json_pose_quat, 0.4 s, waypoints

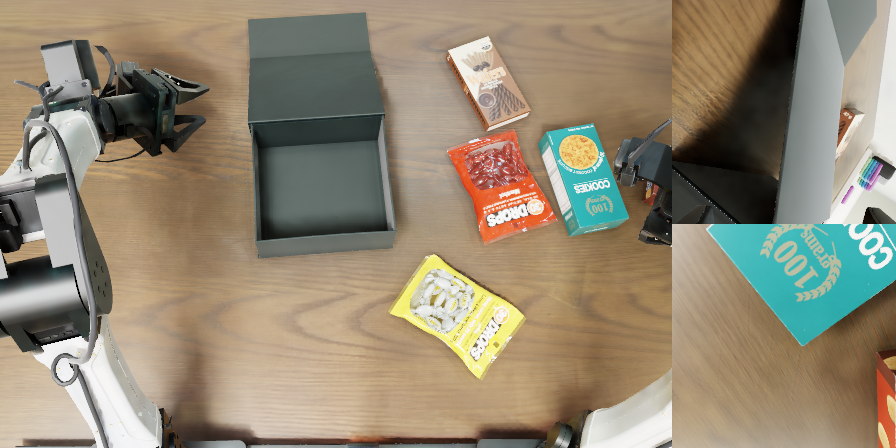R 325 -393 123, 7 7 -99, 90 -44 4, 89. L 492 227 99, 47 -70 -53, 55 -24 80, 47. Camera 34 47 903, 33 -2 -95, -1 -100 2
{"right": {"position": [0.325, -0.393, 0.123], "rotation": [0.009, -0.846, -0.531, -0.050], "gripper": 0.089}, "left": {"position": [0.492, 0.227, 0.099], "rotation": [0.479, 0.784, 0.390, 0.064], "gripper": 0.047}}

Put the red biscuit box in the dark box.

{"right": {"position": [0.377, -0.505, 0.128], "rotation": [-0.006, -0.827, -0.561, -0.048]}, "left": {"position": [0.508, 0.194, 0.075], "rotation": [0.521, 0.753, 0.402, 0.032], "gripper": 0.049}}
